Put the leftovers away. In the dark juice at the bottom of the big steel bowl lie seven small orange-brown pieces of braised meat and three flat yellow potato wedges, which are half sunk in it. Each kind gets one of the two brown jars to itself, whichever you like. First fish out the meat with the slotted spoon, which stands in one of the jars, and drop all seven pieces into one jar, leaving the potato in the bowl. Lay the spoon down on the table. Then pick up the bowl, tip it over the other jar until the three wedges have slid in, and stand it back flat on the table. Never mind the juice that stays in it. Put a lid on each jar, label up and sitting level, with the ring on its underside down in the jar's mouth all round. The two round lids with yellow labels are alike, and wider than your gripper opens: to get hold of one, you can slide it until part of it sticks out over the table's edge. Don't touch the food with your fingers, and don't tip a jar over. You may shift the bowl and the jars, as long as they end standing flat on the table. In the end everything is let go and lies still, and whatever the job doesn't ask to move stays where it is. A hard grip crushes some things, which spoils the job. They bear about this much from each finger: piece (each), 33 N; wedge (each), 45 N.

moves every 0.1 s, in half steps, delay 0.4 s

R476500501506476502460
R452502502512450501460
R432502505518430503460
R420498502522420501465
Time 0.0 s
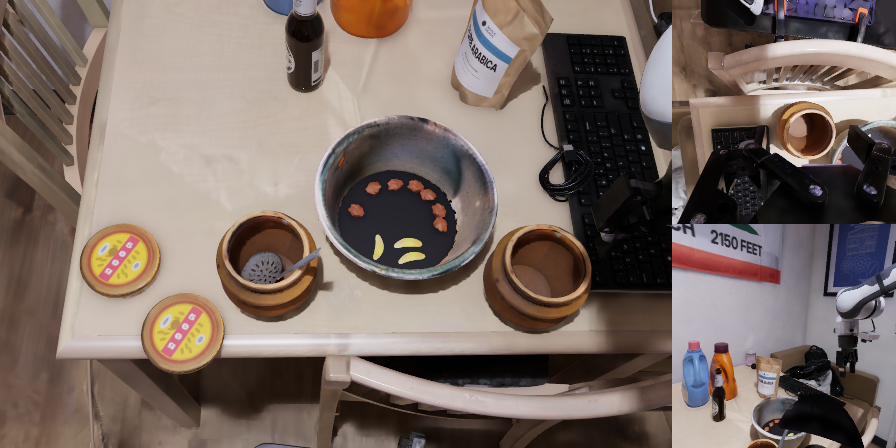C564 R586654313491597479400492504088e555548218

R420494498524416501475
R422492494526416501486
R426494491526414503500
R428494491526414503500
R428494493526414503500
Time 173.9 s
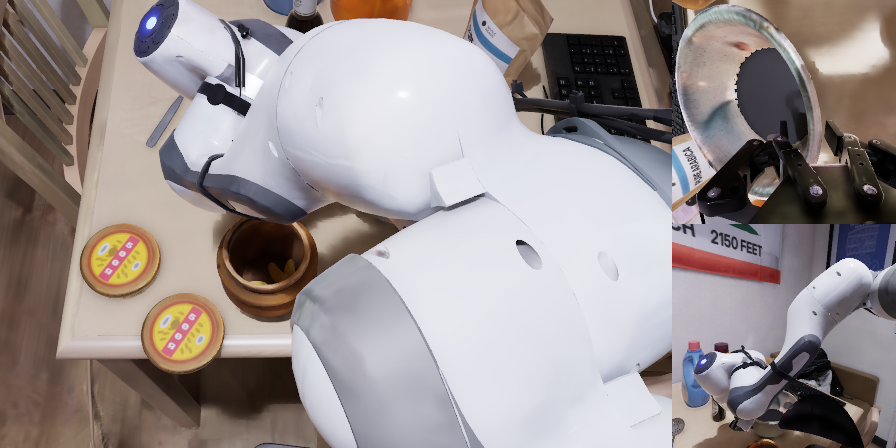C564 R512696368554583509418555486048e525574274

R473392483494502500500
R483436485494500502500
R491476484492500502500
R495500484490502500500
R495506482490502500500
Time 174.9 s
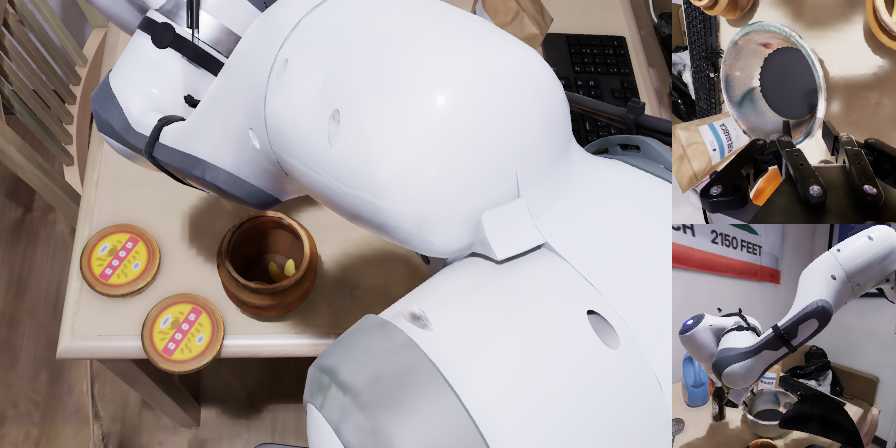C564 R505671367555583510418556487040e526566267

R496500504
R496500504
R498500504
hold
hold
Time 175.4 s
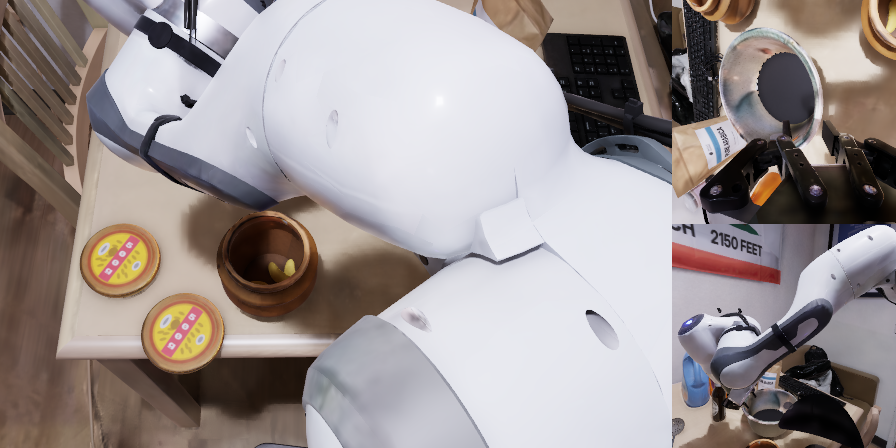C564 R505672366555583508418555486040e526567267

hold
hold
hold
R494506500e500502504
R474528501504502504500e499510512
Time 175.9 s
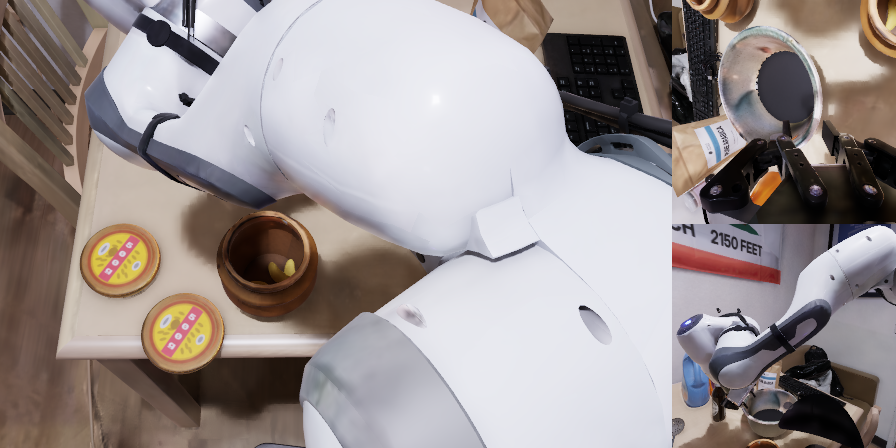C564 R504672366555583508418555486040e526568268

R446558500510504508500e497522526
R412592500519506513500e498536542
R380620501525508523500e503550558
R352634495528512533500e507560568
R329632486526518545500e515566573
R315614478524522553500e525570575
R307584475521526561500e533568571
R313552474517530565500e539562564
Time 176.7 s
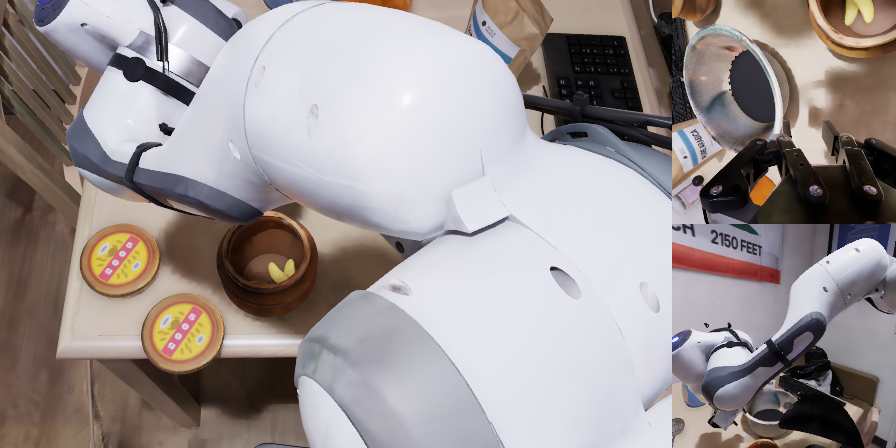C564 R487686363548587513413549492040e526573273

R329524478511530564500e540554554
R359504484509526556500e538544542
R400496493506520542500e529534531
R440496497505512526500e519520519
R466498500503508516500
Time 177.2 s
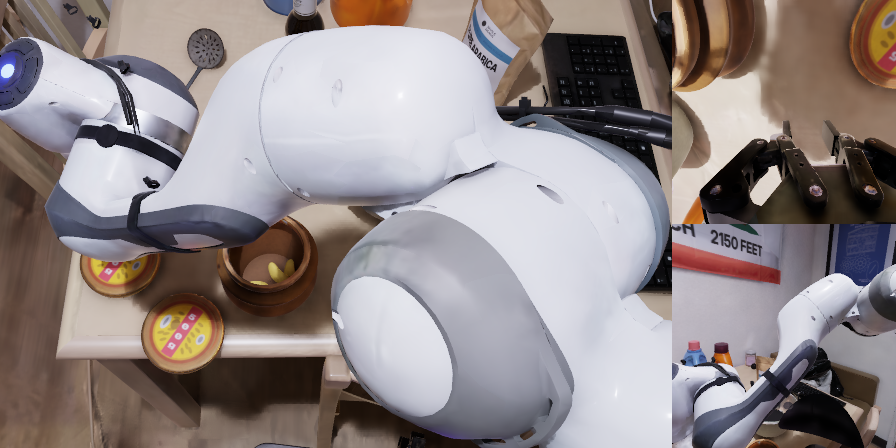C564 R454702356519596519402518509040e529583284

R478500499504504510500
R482500499504502508500
R484500499504500506500
R484500499504500506500
R488500497504500506500
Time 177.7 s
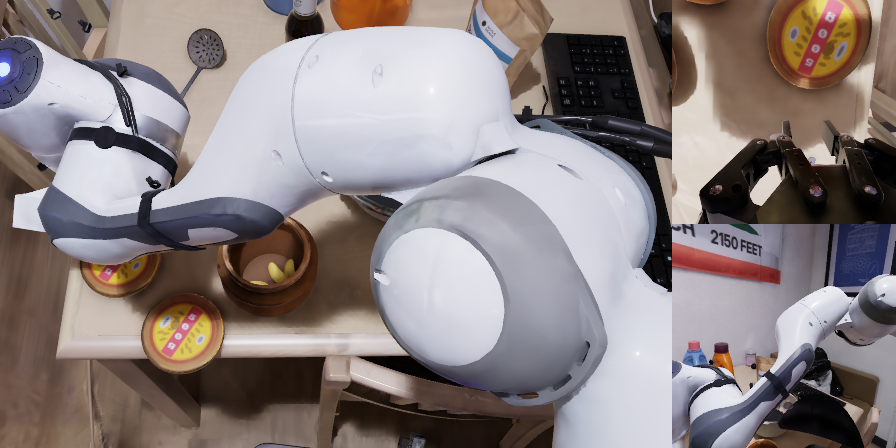C564 R443701356507598518402503518040e533588288

R494500496
hold
R506500496
R506500496
R506500496
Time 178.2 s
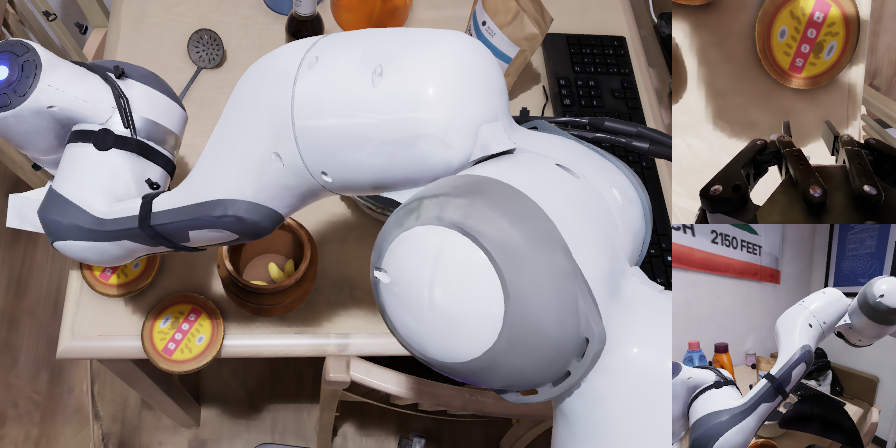C564 R440701356504598520402500518040e533588289

R504498496
R502496498
R502496500
R502494502
R504496502
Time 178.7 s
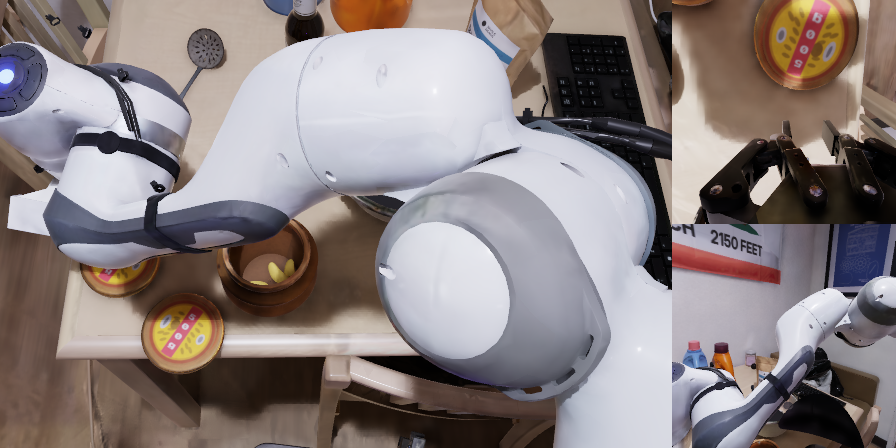C564 R441702355503598520402499518040e533588289

R504496502
R504496502
R504496502
R502496500
hold
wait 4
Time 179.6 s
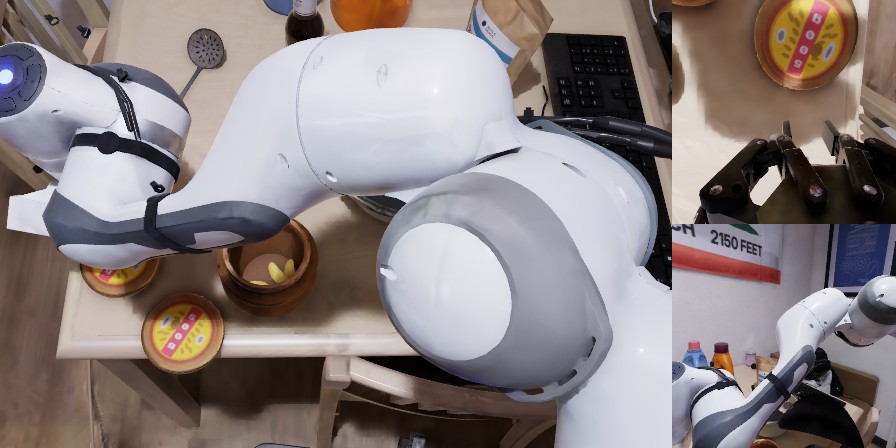C564 R441701356503598520402499518040e533588289

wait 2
R502522500
R502544500
R500556498
R492562496
R484558493
R479552489
R477540483
R477530477
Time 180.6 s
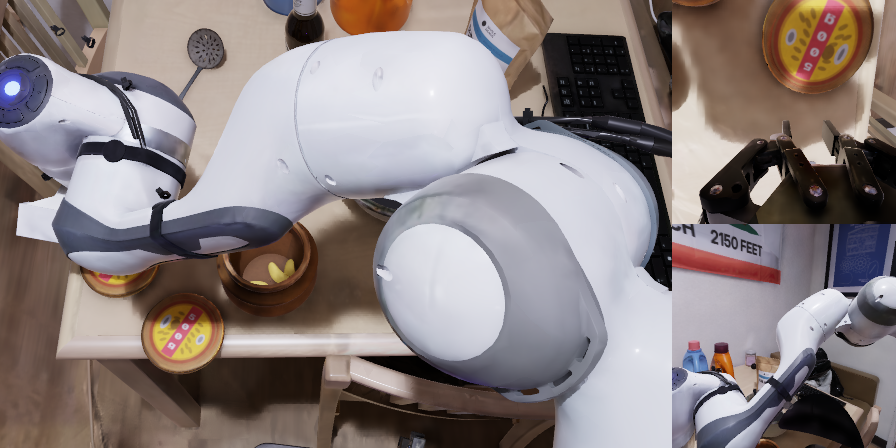C564 R443706355505598521402501519040e533588289

R476520467
R474516457
R473512445
R475506437
R477500431
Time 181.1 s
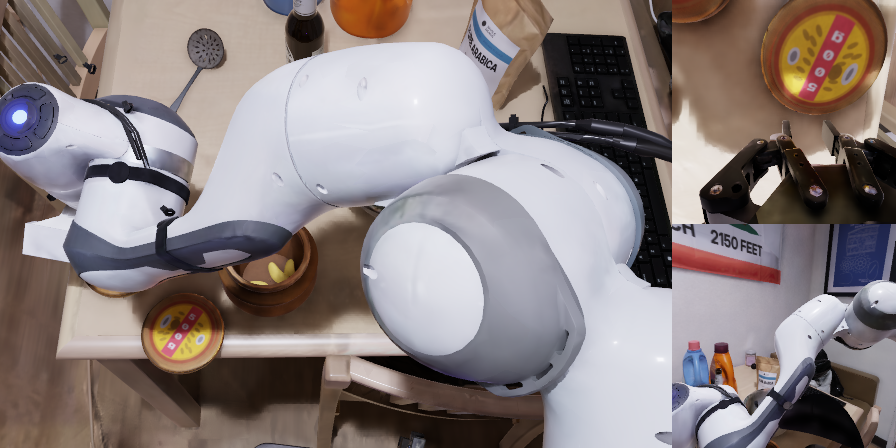C564 R442711352505598520402501519040e532590290

R479494429
R479492427
R479492427
R479492431
R479492435
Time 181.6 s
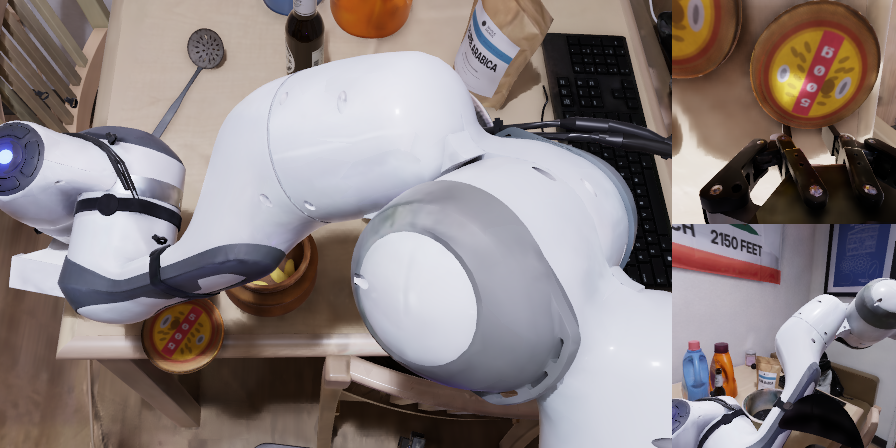C564 R439714340504598520402501519040e530589288

R482492447
R484492457
R485492469
R485492479
R485492487
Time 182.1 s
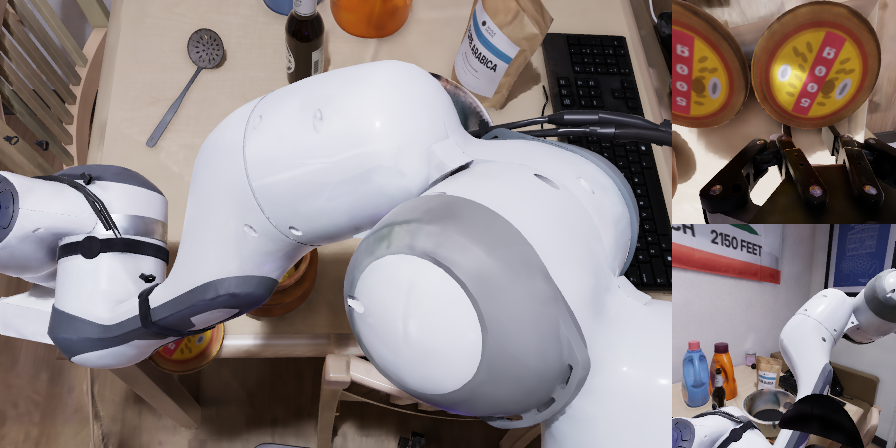C564 R437713328505598520402501519040e528585285

R484492491
R484492493
R484492495
R484484495
R484474497
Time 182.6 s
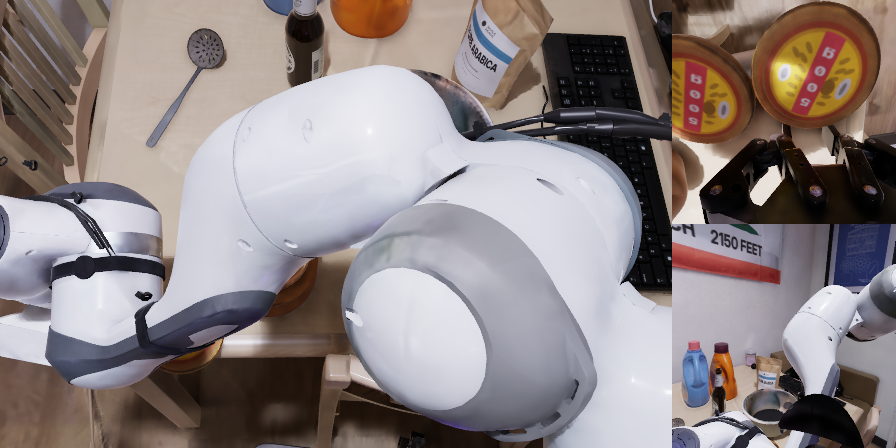C564 R437713325505598520402501519040e528583284

R486452499
R492432500
R498444498
R504460496
R508480494
R506494492494498496500
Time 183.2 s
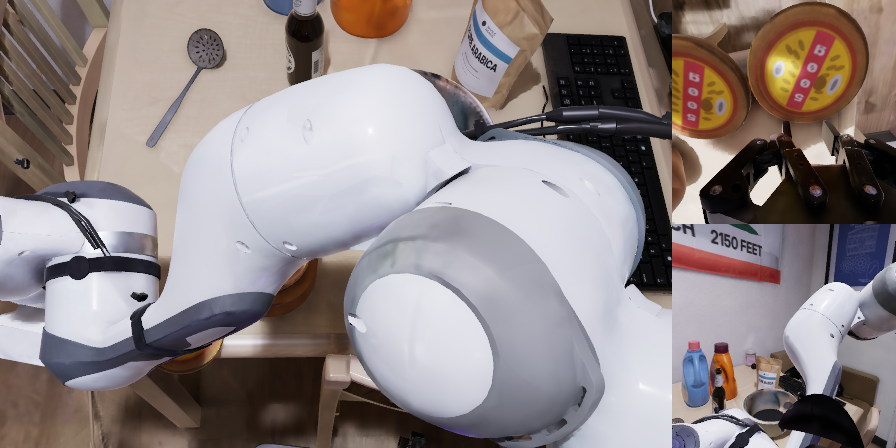C564 R434709325503598521402499519040e528582283

R504498492494498496500
R502496492494498496500
R500496494494498498500
R498496498
hold
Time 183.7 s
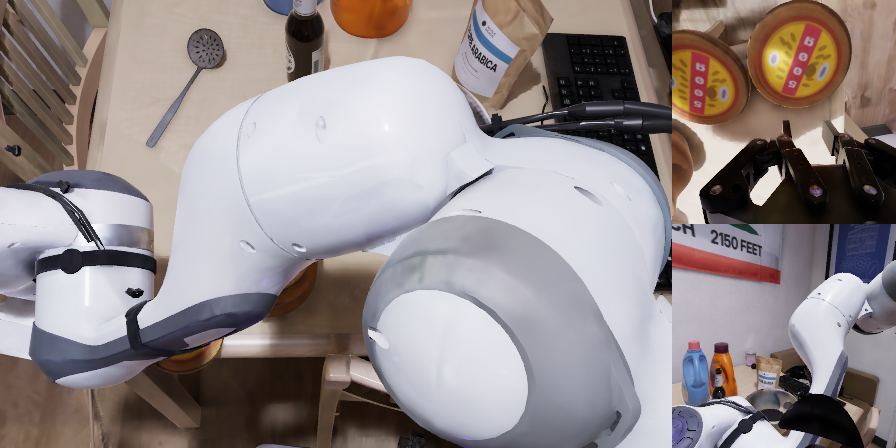C564 R435704325503597522402498520040e530579281

R496500504
R496502502
R494502502
R494502502
R494502502
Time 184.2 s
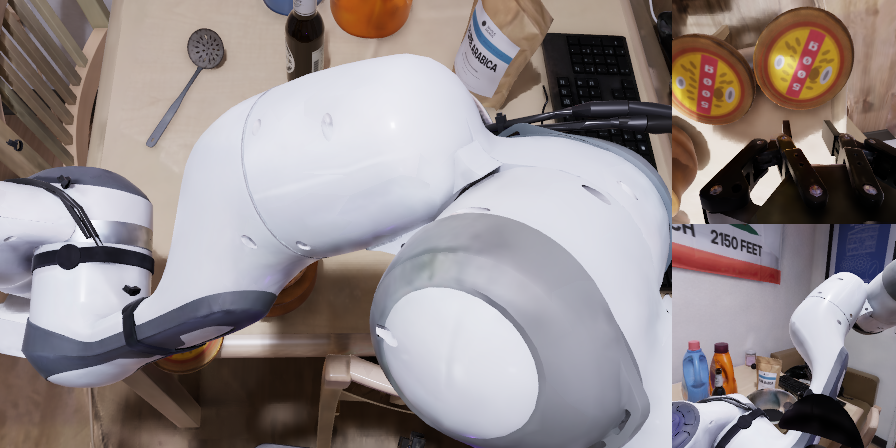C564 R436703324504598520402500519040e530578281

R496504502
R496504500
R496504498
R496504498
R496504500
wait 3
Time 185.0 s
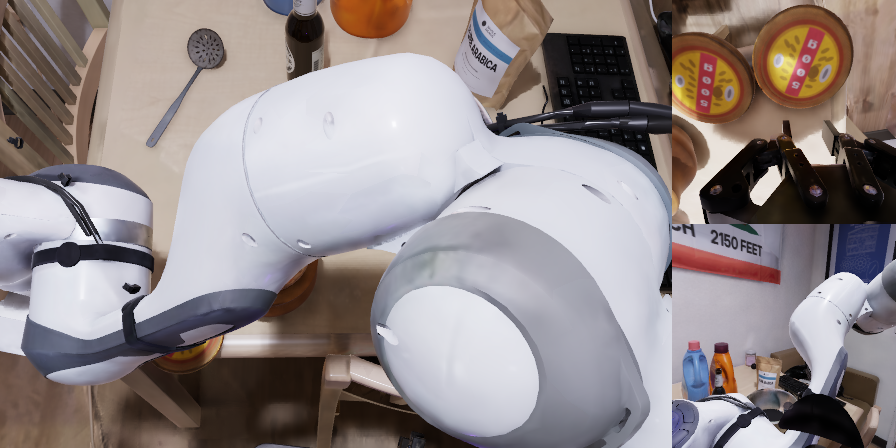C564 R435703325504598520402500519040e531579281

hold
hold
hold
hold
R515492485509488486500
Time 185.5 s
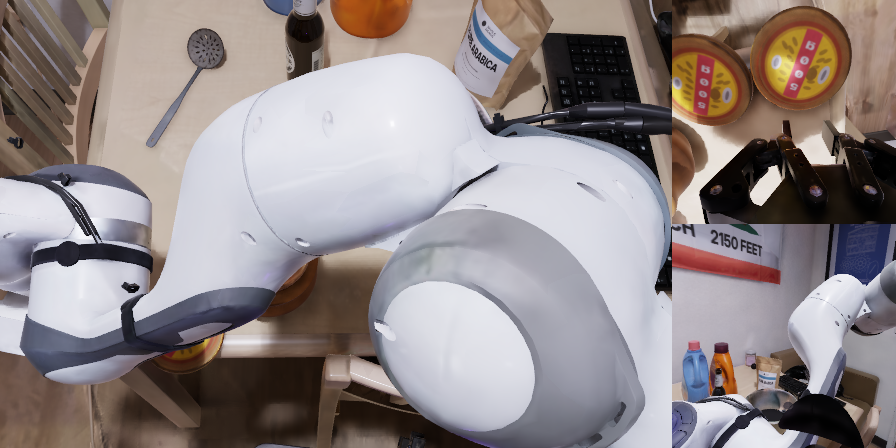C564 R435704324503598519402500519040e529579281

R527486469515476473500
R534478454522466463500
R542468448528460459500
R550462448530458457500
R556458449532458455500
R560462455532458455500
R558466459532458455500
R554472466530456457500
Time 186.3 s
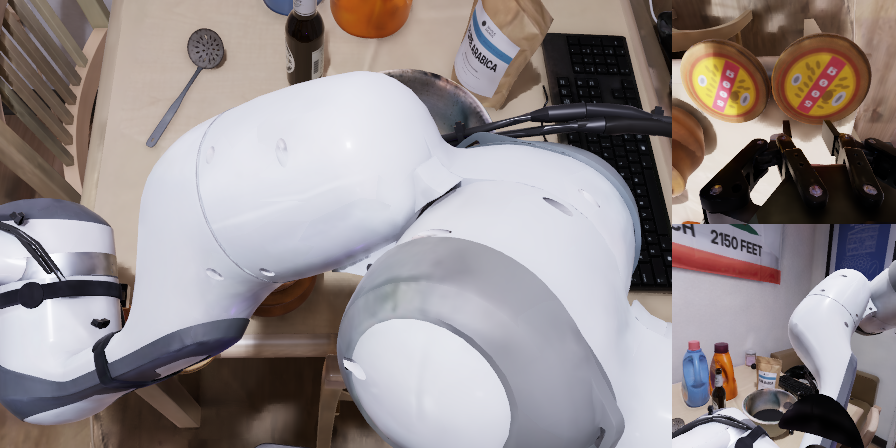C564 R438703316519594529402519501040e524577278

R551476470530456457500
R549482474530456457500
R545486478530456457500
R541490478528456457500
R537492480528454457500
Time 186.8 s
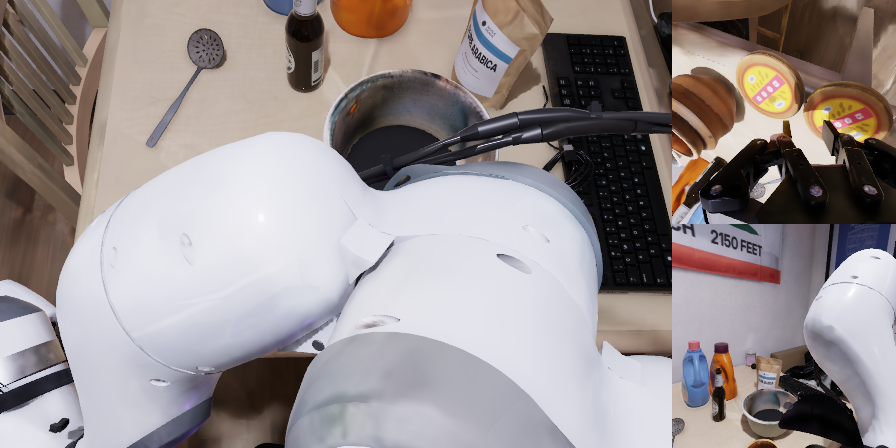C564 R445700306534580550414547482040e517574270

R535496480526454457500
R533500478526454457500
R531504477526456457500
R527508477524456457500
R525516477524456457500
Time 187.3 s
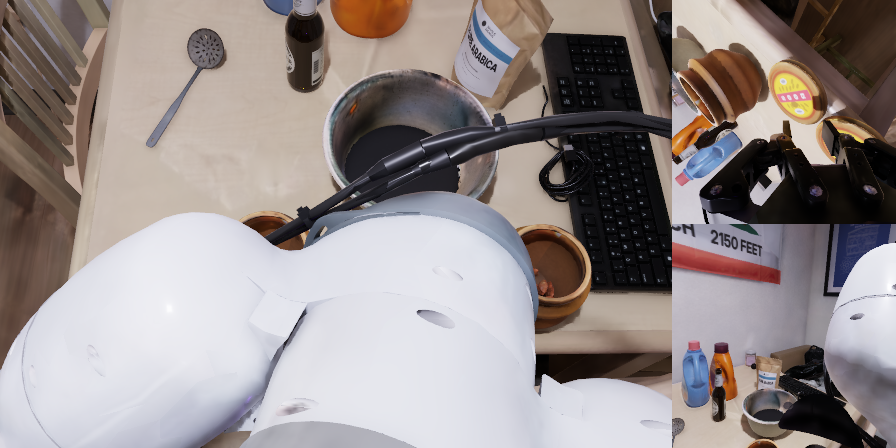C564 R451698300538560571437573472040e510574264

R521524479522458457500
R521532481522458459500
R517538483520460461500
R514556489518462463500
R508570496517466467500
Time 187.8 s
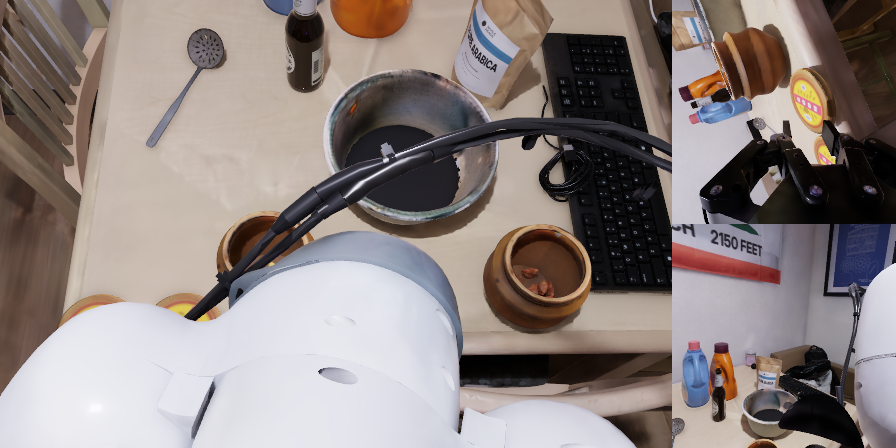C564 R455699295531537587468591473040e501578259

R504558500511476477500
R502542502505486488500
R498522504502492494500
R492508506
R492502506
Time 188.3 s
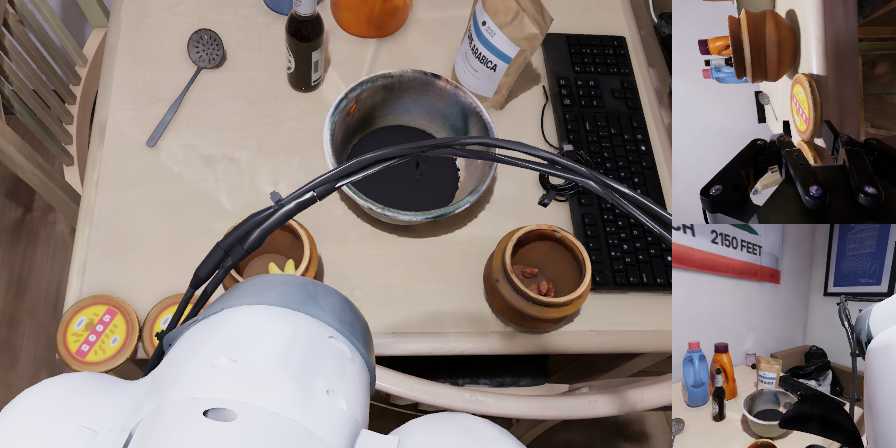C564 R458707292519520596495598480040e492586257

R494504506
R498504504
R500506502
R502506500
R502506498
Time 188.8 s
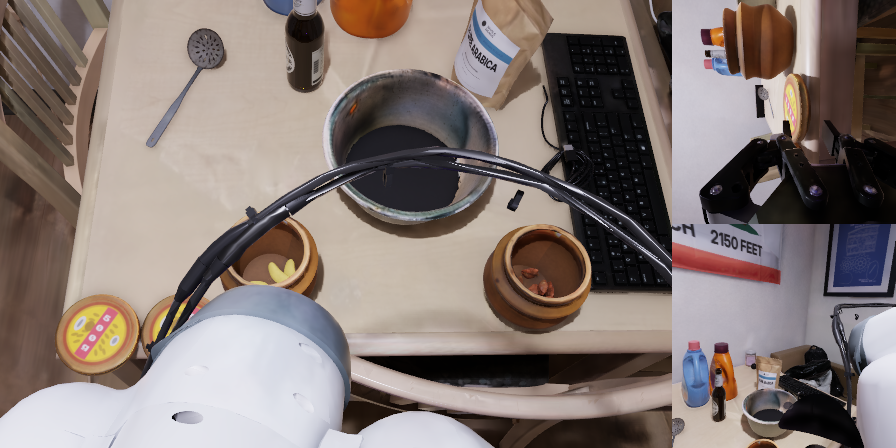C564 R458709292517518597498598482040e490590258

R502506496
R502504498
hold
hold
hold
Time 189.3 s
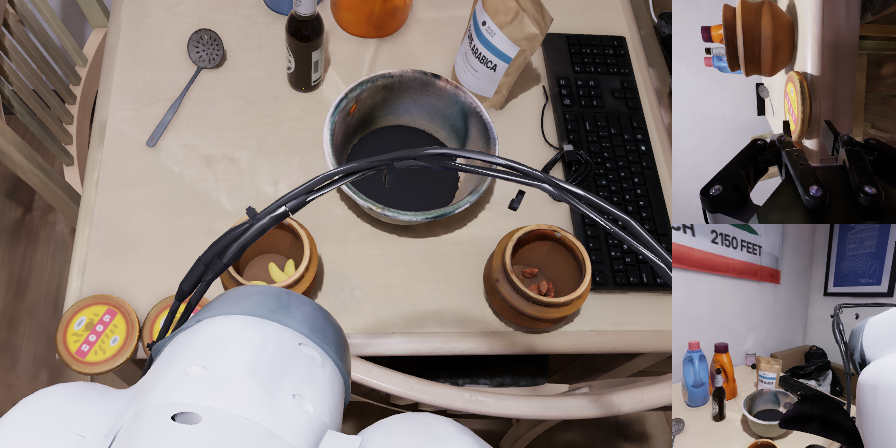C564 R457709293516518597498598482040e490590258

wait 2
R503500514
R505502526
R508504538
R510504544
R510504546
R508502546
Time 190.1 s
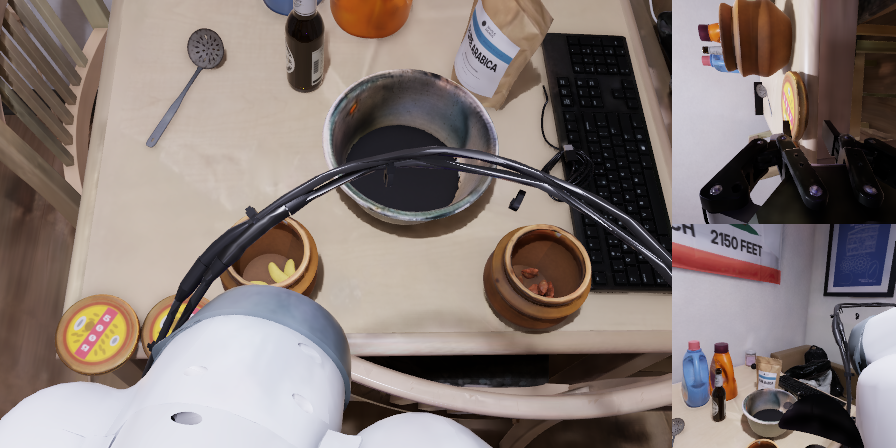C564 R457710294515519597499598481040e490590258

R505500532
R503496518
R498494508
R498494502
R496492502
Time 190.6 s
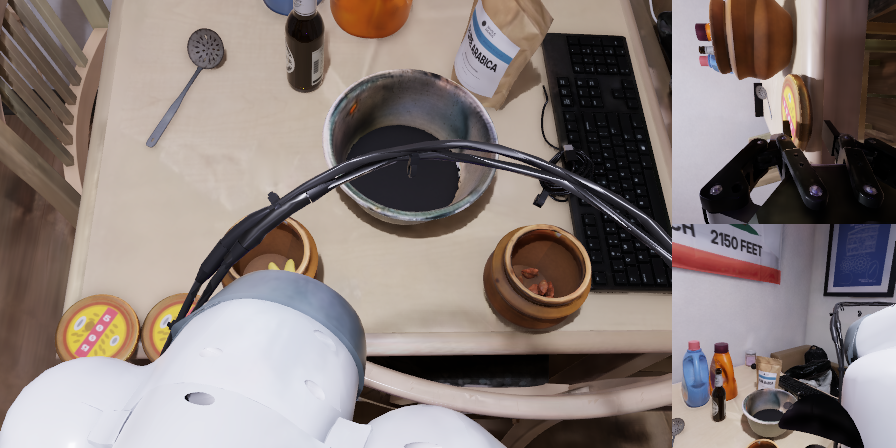C564 R459712301515518597498598482040e491591260

R498492502
R498492502
R500494502
hold
hold
R504502498
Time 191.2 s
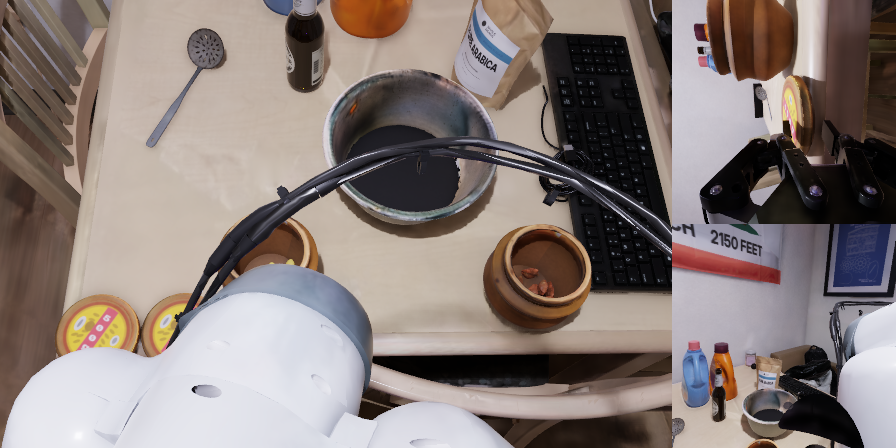C564 R459712302516519597498598481040e492590261

R504500498498500500492
R502500496498500500492
R500496498500500500487
R498492498500500500493
R498488498500500500470
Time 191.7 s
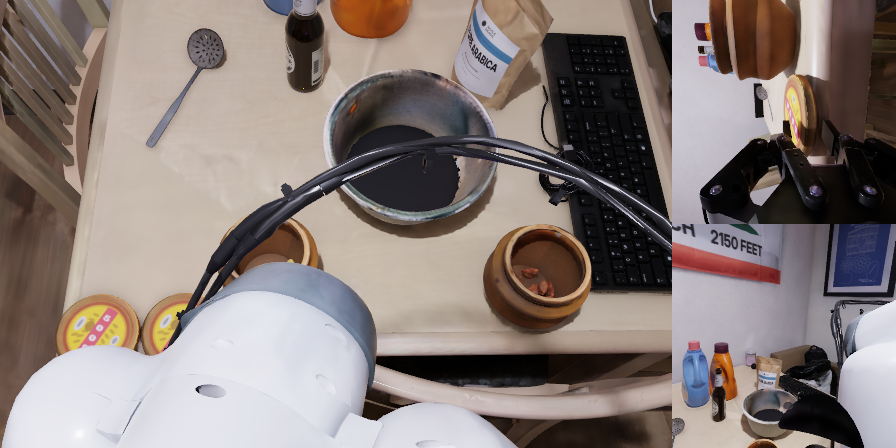C564 R459711303516519597498598481039e492590261

R500484498500500500475
R500480500500502500477
R502478500500502500480
R502476500500502500480
R504476498500502500480
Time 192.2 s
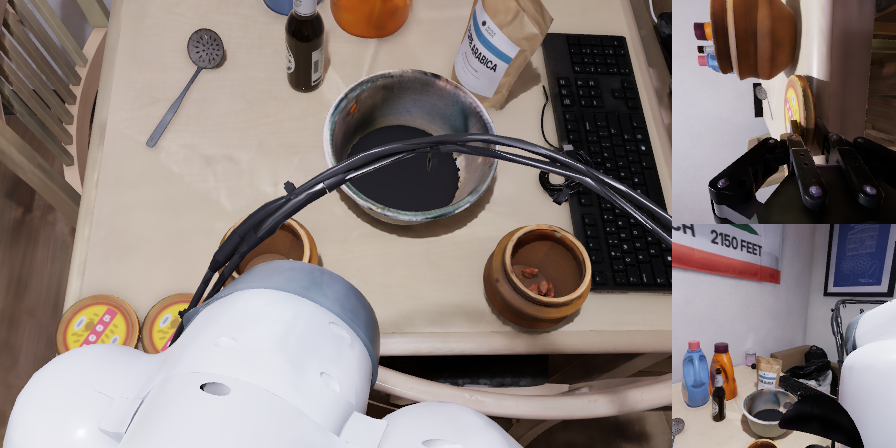C564 R459710302515519597498598481021e493589261

R506468498
R506460498
R506468498
R506476498
R506488498
